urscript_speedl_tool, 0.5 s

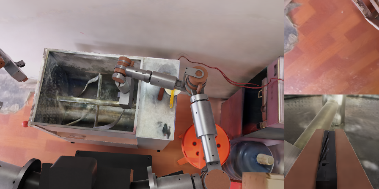R -58 1317 365, 13 99 -4, 10 3 99, 0. L -604 1235 472, 0 100 0, 68 0 -73, 72. Camera 1265, 0 96 28, 100 0 0

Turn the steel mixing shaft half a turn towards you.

speedl(in_tool([0.003, -0.059, 0.013, 0.06, -0.01, -0.01]), a=5) # right
rq_move(255) # right
speedl(in_tool([0.000, 0.000, 0.000, 0.00, 0.00, 0.00]), a=5) # left
rq_move(0) # left
